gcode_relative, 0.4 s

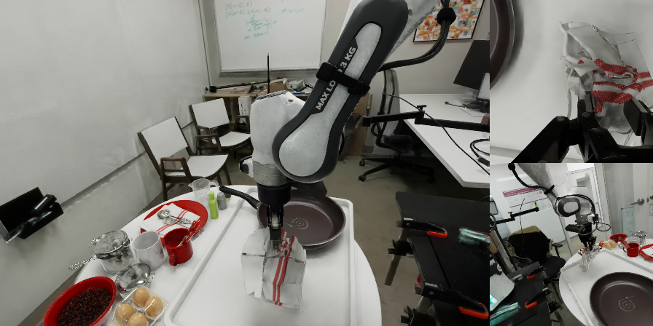R 513 28 194, -4 8 -100, -20 98 9, 37. Camera 426 452 627, 30 -84 -45, -95 -30 -7

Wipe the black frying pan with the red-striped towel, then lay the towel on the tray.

G91 G1 X17.4 Y-8.2 Z-46.5 A0.1 B-0.2 C0.2 S0.4
